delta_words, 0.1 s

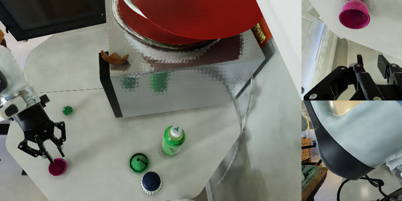R -291 627 129, 36 68 -64, 81 11 57, 27. Camera 743, 0 89 45, 100 0 0

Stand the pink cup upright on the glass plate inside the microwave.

R left 3 down 18 away 1 tipaway 1 open 1
